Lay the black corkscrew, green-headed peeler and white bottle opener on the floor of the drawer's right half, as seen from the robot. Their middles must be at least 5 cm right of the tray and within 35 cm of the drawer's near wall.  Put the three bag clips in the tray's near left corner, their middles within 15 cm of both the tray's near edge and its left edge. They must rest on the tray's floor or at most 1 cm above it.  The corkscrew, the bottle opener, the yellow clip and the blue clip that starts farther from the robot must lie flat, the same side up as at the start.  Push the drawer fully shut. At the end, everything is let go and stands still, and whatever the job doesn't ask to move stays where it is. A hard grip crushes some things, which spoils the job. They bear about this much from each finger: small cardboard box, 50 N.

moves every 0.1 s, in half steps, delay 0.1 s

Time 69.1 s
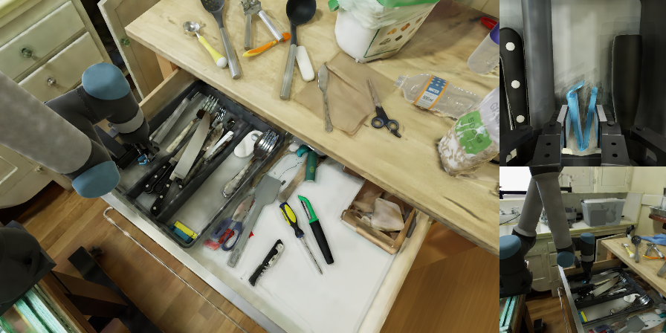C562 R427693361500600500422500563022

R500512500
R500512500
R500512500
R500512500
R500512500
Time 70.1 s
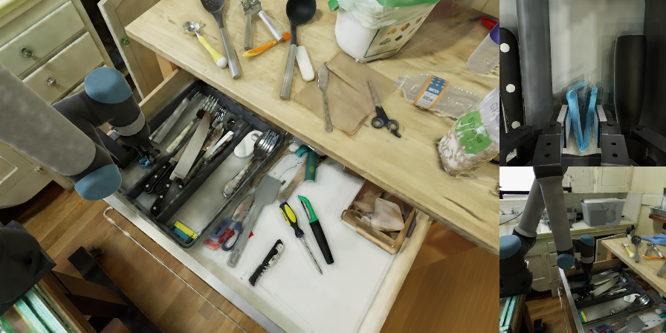C562 R426696361500600500422500563022

R502508502
R502506502
R502504502
hold
hold
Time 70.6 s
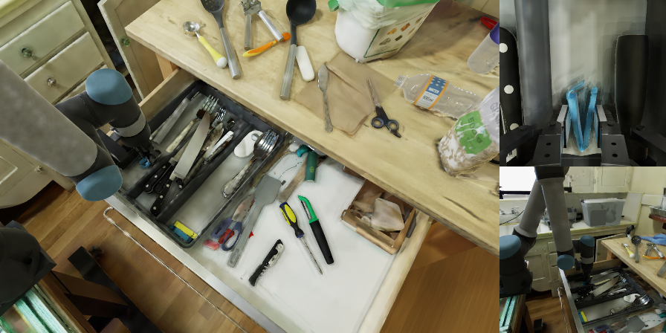C562 R427697361500600500422500563022

hold
hold
R500500500500502500514
R500500500500500500506
R500500500500500500506
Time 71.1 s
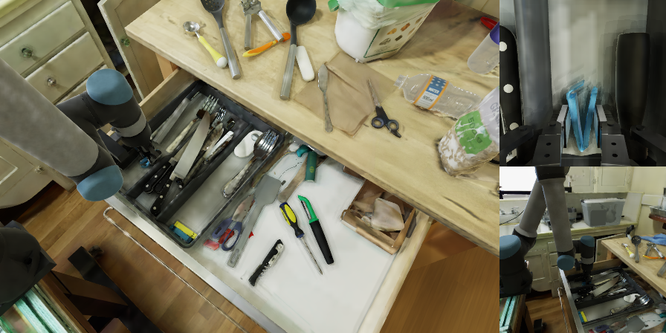C562 R427697361500600500423500563022

R500500500500500500506
R500500500500500500506
R498498500
R498498498
hold
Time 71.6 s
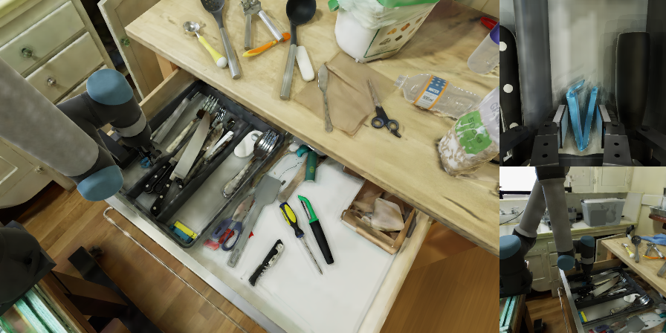C562 R427697361500600500423500563028

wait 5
R500466500
R500430500
R500398500
R500376500
R500398500
R500428500
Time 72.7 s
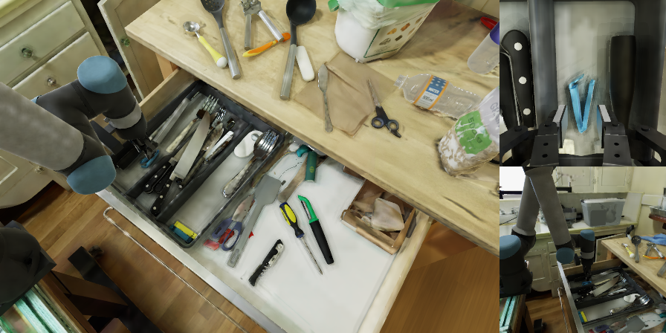C562 R427684361500600500423500563028

R500458500
R502480502
R502490502
R502496502
hold
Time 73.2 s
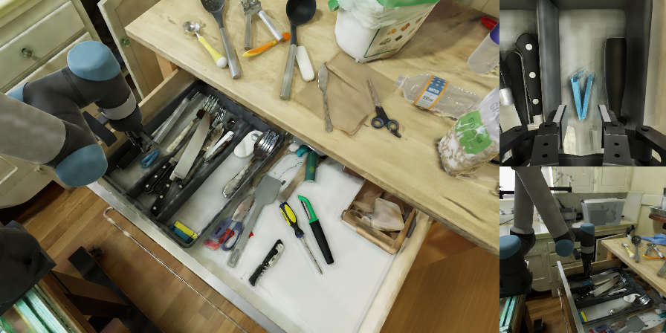C562 R426679361500600500423500563028

hold
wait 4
R526504510506500497500
R596508529517502493500
R694514543534502482500
R791520542550502470500
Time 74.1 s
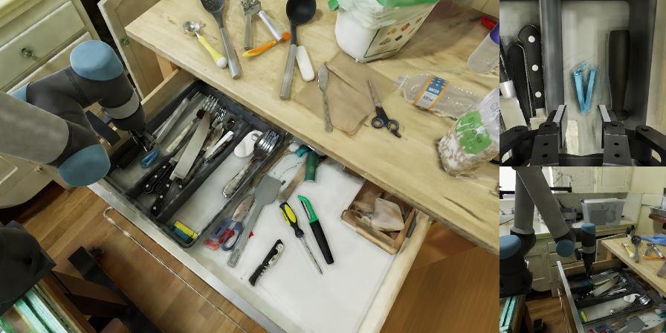C562 R433680363502600504423499564028

R756518531542502473500
R793520505545502462500
R716514493532502471500
R723514474531500467500
R687512467523500470500
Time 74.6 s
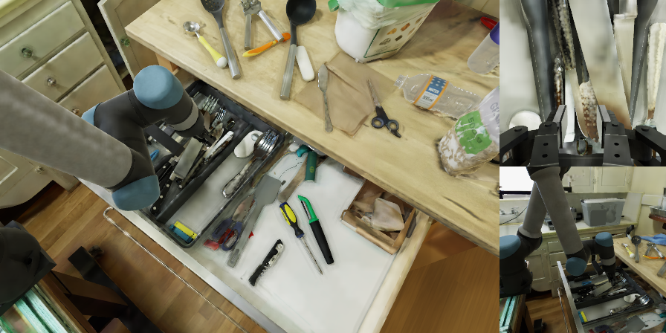C562 R472682367518595525423497564028

R637510471517500477500
R590508477512500484500
R548506486507500491500
R523504492
R512502496
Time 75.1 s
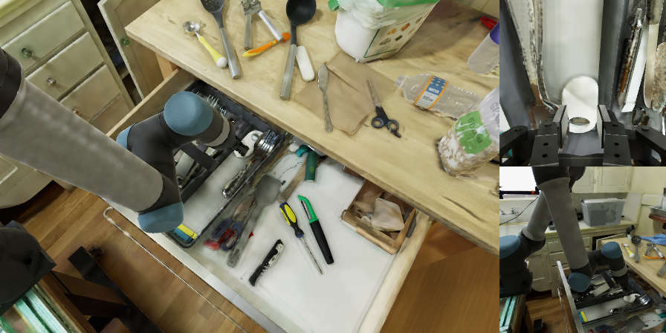C562 R489683363527591532423500563028

R506502497
hold
hold
hold
hold
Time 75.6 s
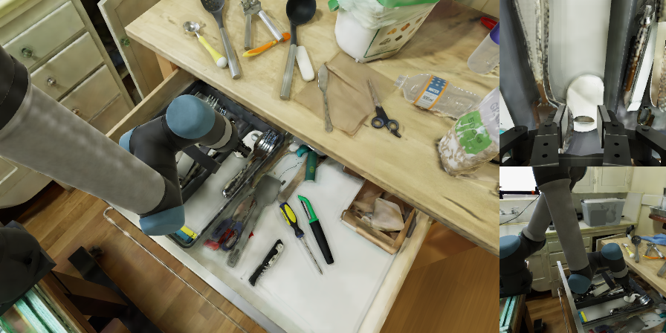C562 R490683363527590533423500564028

hold
R503508508498500502472
R509516515498500502472
R511522520498500502472
R514526522
R514526522500500500481
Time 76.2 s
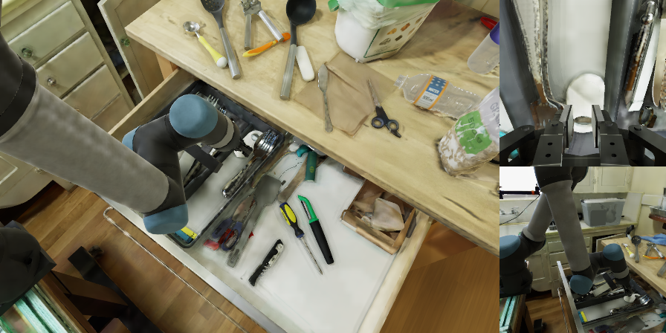C562 R491685364527591533423500564005

R512524522500500500495
R511522518
R509520517
R509520515
R506518513
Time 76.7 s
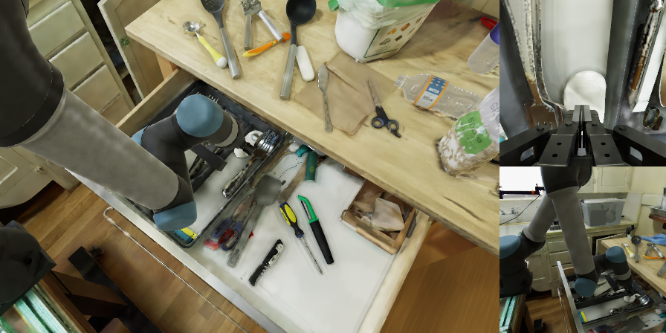C562 R493689367527591533423500564001

R506518511
R504516512
R504516510
R504514510
R503514508
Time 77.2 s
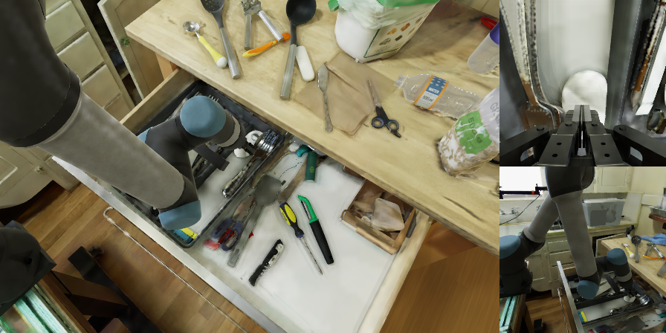C562 R494691368527591533423500564001

R503512508
R501510506
R501510506
R501508506
R501508506
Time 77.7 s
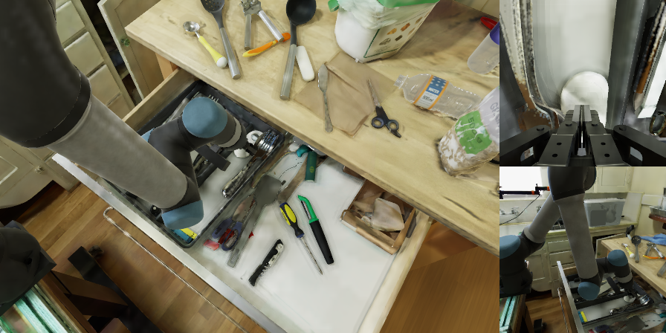C562 R494693369527591533423500564001

R501508506
R501508506
R501508506
R501508506
R501508506
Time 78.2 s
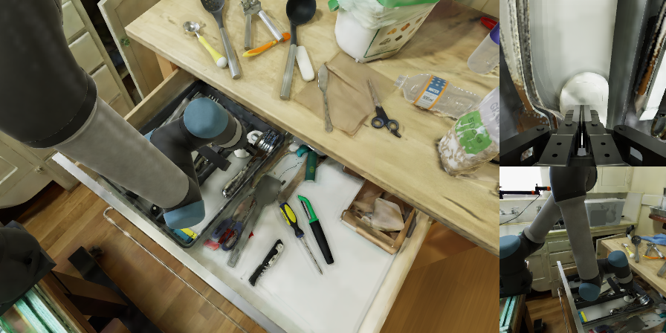C562 R494694369527591533423500564001

R501506506
R501506506
R501506504
R501504504
R501504504
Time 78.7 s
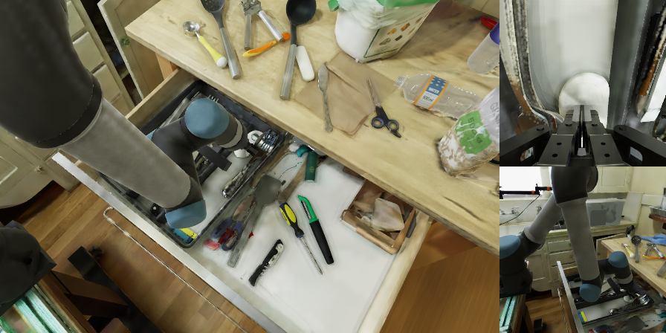C562 R495695370527591533423500564001

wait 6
R490502491
R483502481
R475502472
R472502466
R470504462
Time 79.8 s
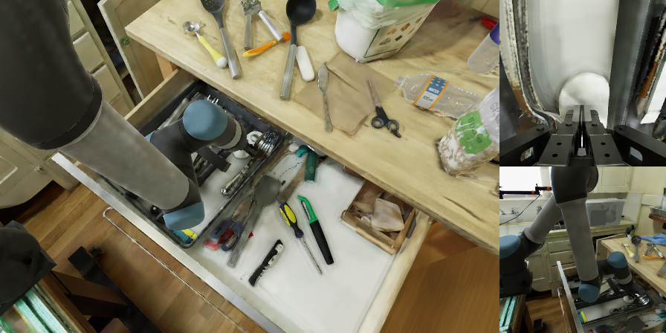C562 R494695368527590533423500564001

R467504461
R467504459496500503499
R467502459
R465502459495500505499
R465502459495498505499
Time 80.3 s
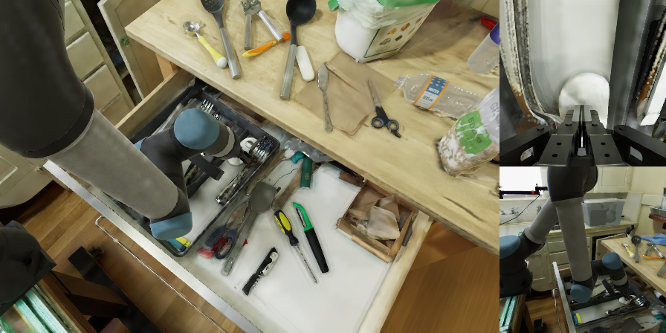C562 R490695363527591532423500563001

R463504457493498505499
R465504459493498505499
R463504459491498508499
R463504457491498508499
R463504457491498508499
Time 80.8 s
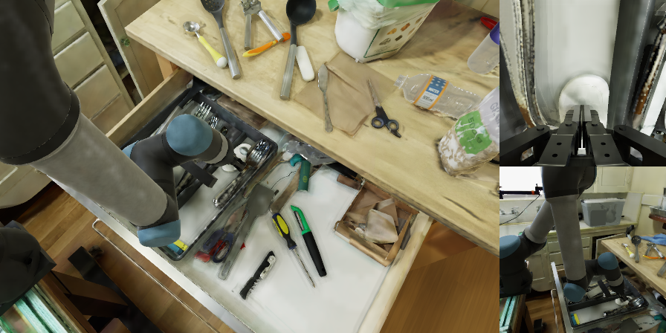C562 R485695357525592530422500563001

R463504457491498508499
R463504457491498508499
R463504457491500508499
R463504457491500508499
R463504457491500508499
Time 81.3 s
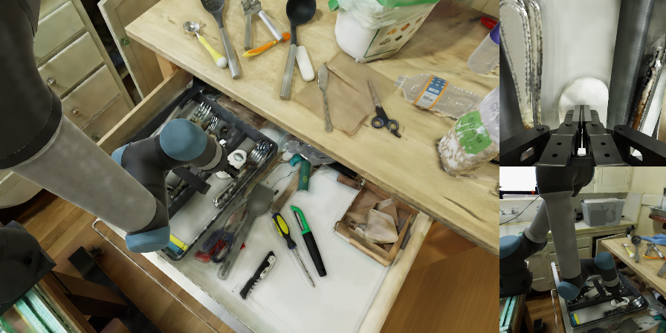C562 R481695352522594527421501562001

R463504457491498508499
R463504457491498508499
R461504458491498510499
R463504457491498508499
R463504457491498508499
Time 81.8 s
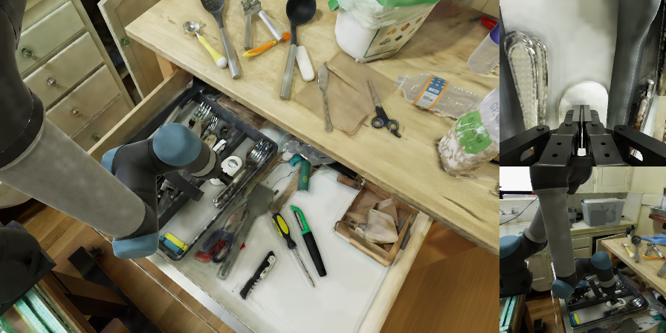C562 R476695346519595523421501561001

R463504457491498508499
R461506458491498508499
R461506458491498508499
R461506458491498510499
R461504458489498510499
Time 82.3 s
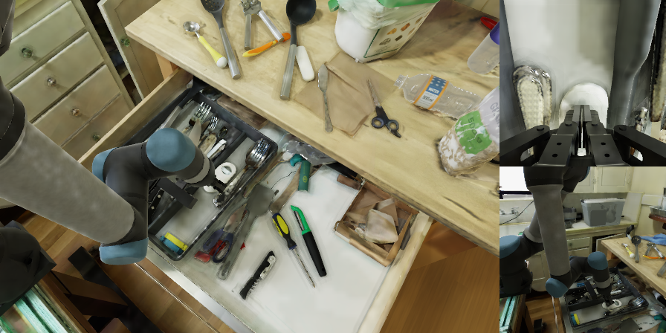C562 R472695340516597520420501560001

R500500500500500500499
R500500500
R505498507
R505498505
R501498504
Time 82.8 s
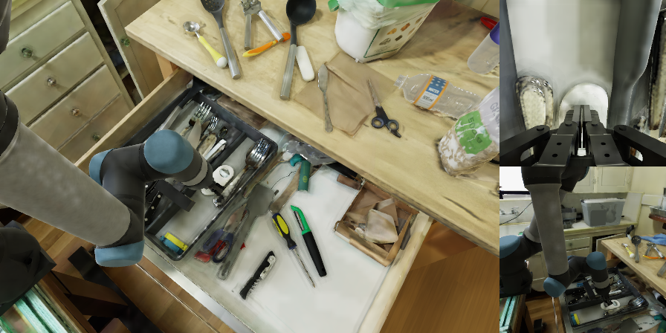C562 R471695340516597520420501560001

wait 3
R500500502
R500502502
R490502491498500502499
R485504482
R480502479496498503499
R477502471495498505499
R472502466495498505499
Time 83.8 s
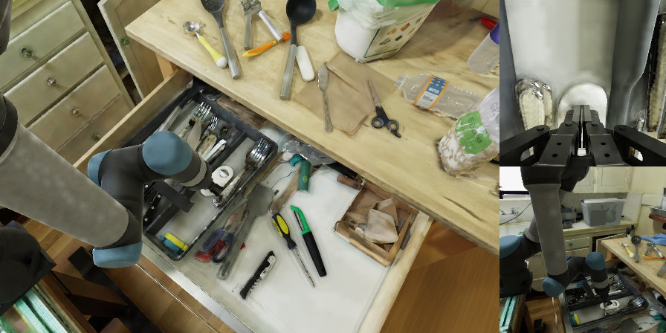C562 R470695338515597519420501560001

R474502466495500505499
R472502464495500505499
R472502462495500505499
R474502464495500505499
R476502463495498505499
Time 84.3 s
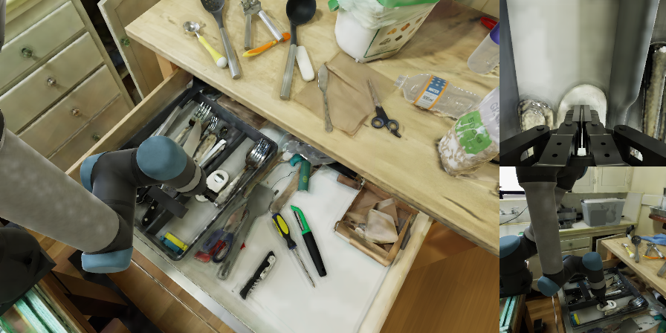C562 R466696334513598517420500559001

R478502465495496505499
R480502465495496505499
R483502468495496505499
R485502468494494503499
R487502470496494503499
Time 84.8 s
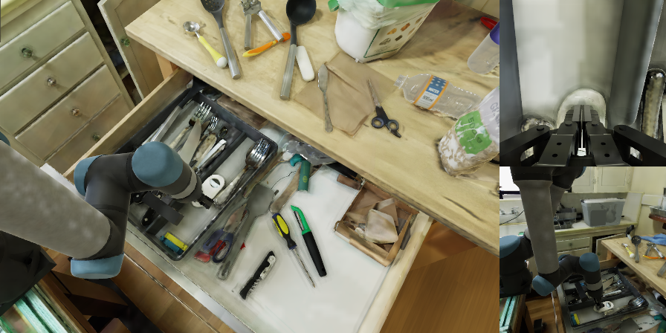C562 R464696330511598516418500558001

R489502471496492503499
R490502473496492503499
R492502477496494503499
R493502479496494503499
R493502481496496503499
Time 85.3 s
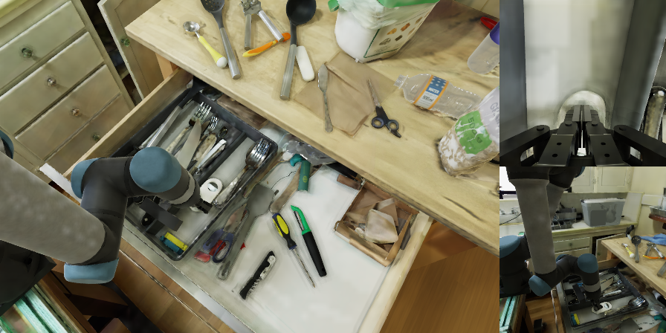C562 R463696326510598515416500554001

R493502481496496503499
R493502483
R493502483496496503499
R493502483
R493502485
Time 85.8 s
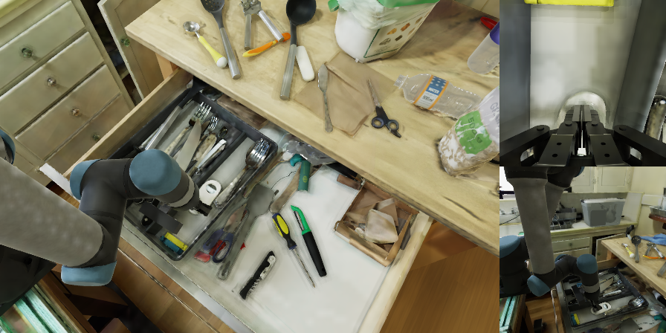C562 R462696325509599514415500553001

R493502485498496502499
R493502485
R493500485498496502499
R494500487
R494502487496496503499
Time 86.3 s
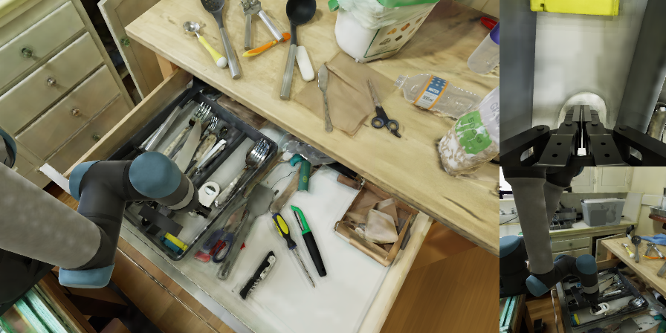C562 R462696323508599514414500551001

R494502487
R496502487
R496500487
R496500487498498502499
R496500488
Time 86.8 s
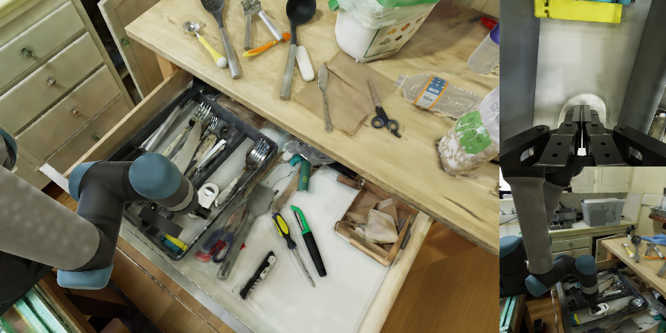C562 R461696322508599513413500550001

R496500490
R497500492
R497500494
R497500494
R497500496
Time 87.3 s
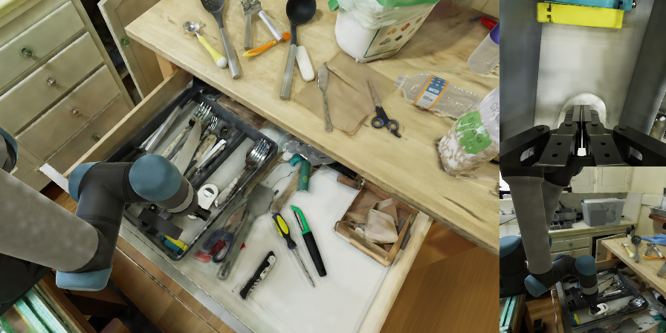C562 R461696321507599513413500549001

R497500496
R497500496
R500486502492502503540
R503470506489502506540
R506470509487502508540
R508474509489502506540
R508482509491502506540
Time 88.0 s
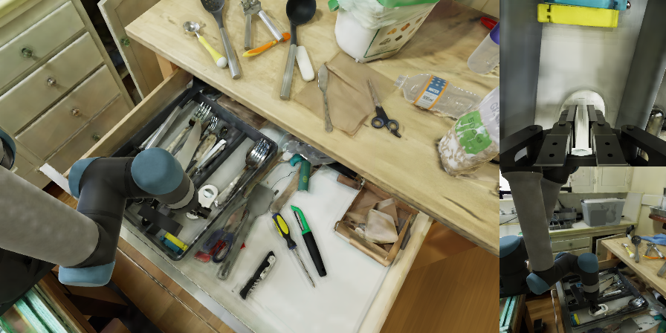C562 R461694322505599509413500550024

R507488507490502504529
R507492507492502503515
R507494507492502503511
R507496507492502503507
R507496507492502503500
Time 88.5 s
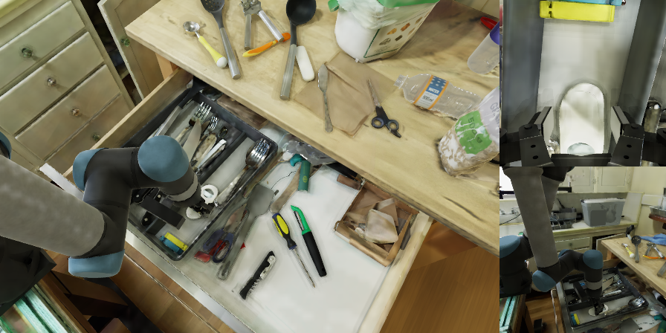C562 R462692323502600505414500551053

R507496507492502503500
R507496507492502503500
R507496507492500503500
R505496507
R505498505
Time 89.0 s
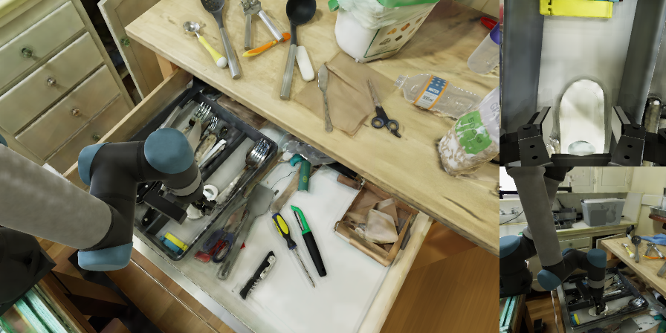C562 R462692324500600501414500552053

R505498503
R504498501
R504498501
hold
hold
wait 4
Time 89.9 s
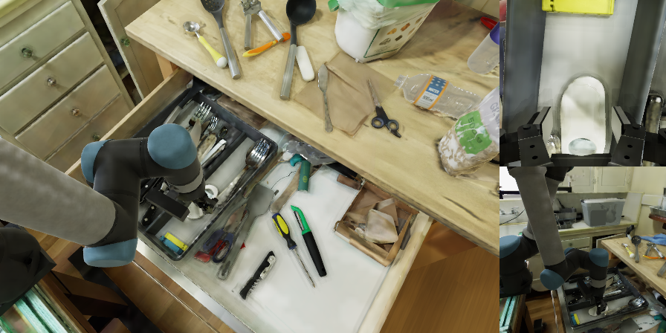C562 R463692324500600500414500551053

R500504500
R498508500
R498512500
R498516500
R498518500
R498518500
R496516501
R498516500
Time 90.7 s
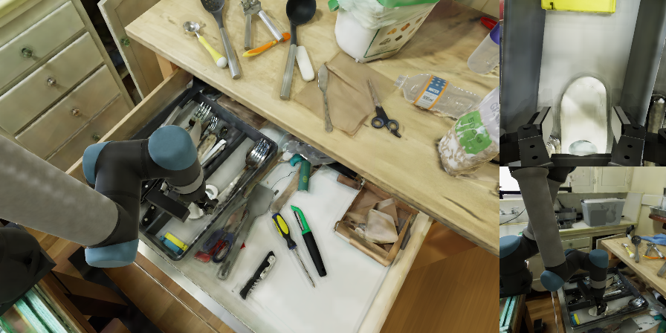C562 R463694325500600500414500551053

R498514500
R498514500
R498512500
R498512500
R498512500
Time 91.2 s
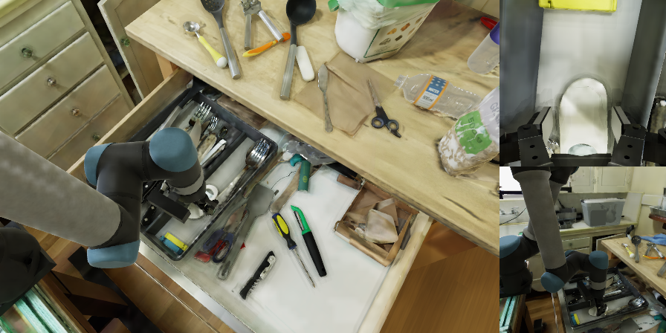C562 R463695325500600500414500551053

R498512500
R498512500
R498512500
R498512500
R498512500
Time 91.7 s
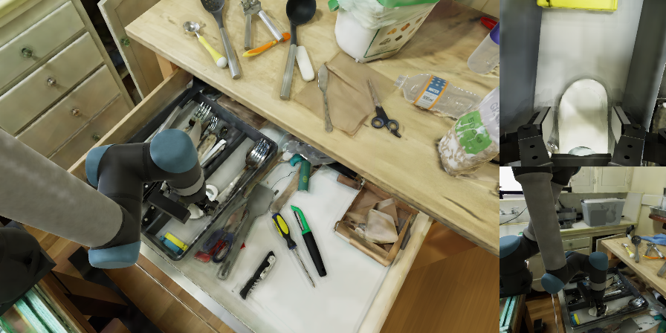C562 R463696325500600500414500551053

R498512500
R498510500
R496508501
R496506501
R496506501
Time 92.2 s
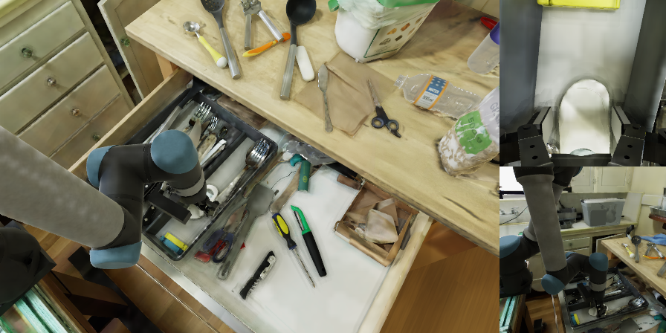C562 R463697325501600500414501551053

R496506501
R496506501
R494506501
R494504501
R494504501
R494504501500500502460
R494504501500500502460
R494504501500500502460
R494504501
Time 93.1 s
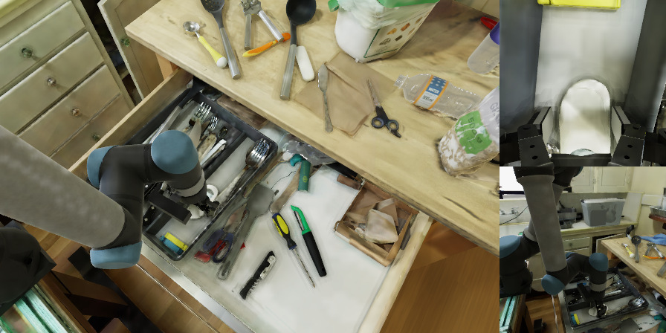C562 R463697325501600500414501551045

R496504501500500502460
R492498499500500502460
R494500499500500502460
R494500499500500502460
R494500499500500502460
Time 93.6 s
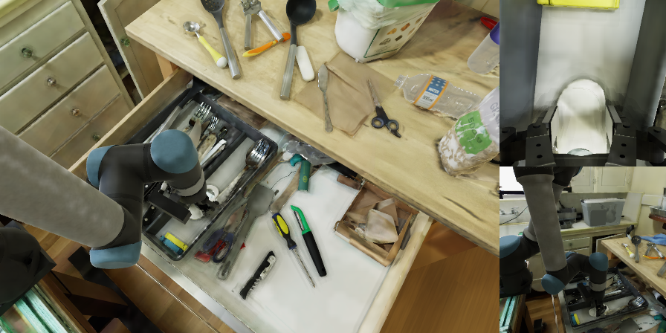C562 R463697325501600500414501551041

R494500499
R494502499
R494502499
R495502497
R488500488
R480494479500500500466
R478494475500500500472
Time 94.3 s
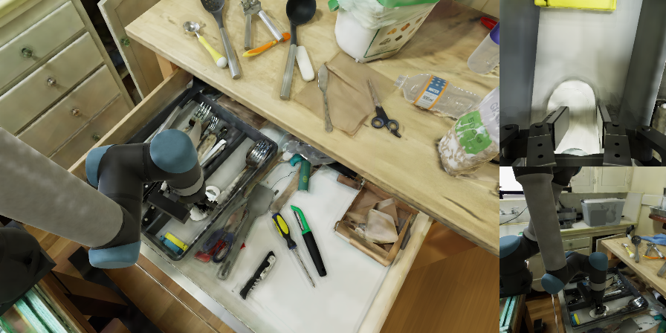C562 R462697324500600500414500551023

R472492468500500500477
R472492466500500500483
R474492466500500500488
R479454471
R482418475
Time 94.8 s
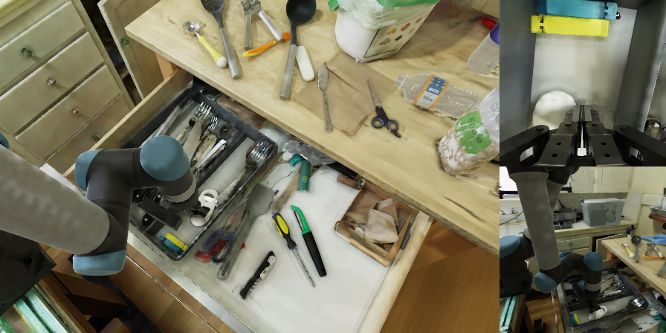C562 R458696320500600500414500551001

R489372482
R492340487
R494368491
R497404494
R499442496
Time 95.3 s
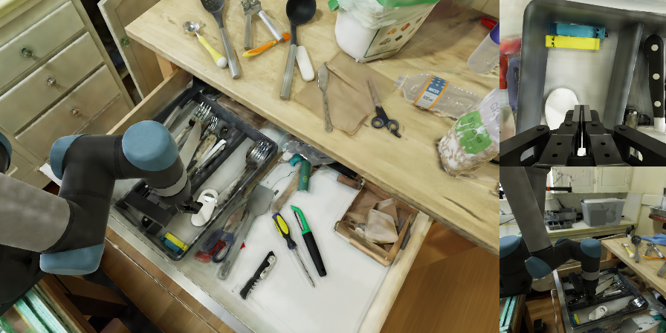C562 R456678318499600500414500551001

R501470496
R502484498
R504492497
R504496497
R504498497
